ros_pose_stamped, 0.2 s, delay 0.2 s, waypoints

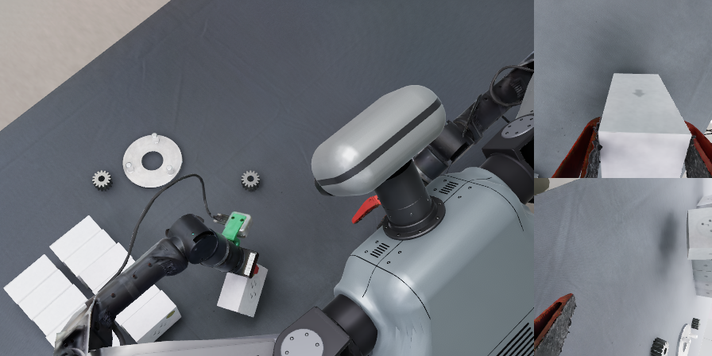R 156 -96 102, 6 80 -60, 32 55 77, 91. L 253 167 122, -15 -31 -94, -85 -45 29, 46. Camera -81 399 1390, 32 -28 -90, -66 -75 0
right_pose: {position: {x: 0.1559, y: -0.0963, z: 0.1019}, orientation: {x: -0.161, y: -0.880, z: -0.444, w: 0.046}}
right_gripper: {position: 0.0913}
left_pose: {position: {x: 0.2530, y: 0.1670, z: 0.1217}, orientation: {x: 0.850, y: -0.496, z: 0.013, w: 0.177}}
left_gripper: {position: 0.0461}

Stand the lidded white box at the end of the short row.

right_pose: {position: {x: 0.1559, y: -0.0958, z: 0.1020}, orientation: {x: -0.158, y: -0.882, z: -0.441, w: 0.045}}
right_gripper: {position: 0.0916}
left_pose: {position: {x: 0.2489, y: 0.2417, z: 0.1073}, orientation: {x: 0.798, y: -0.596, z: 0.022, w: 0.090}}
left_gripper: {position: 0.0000}
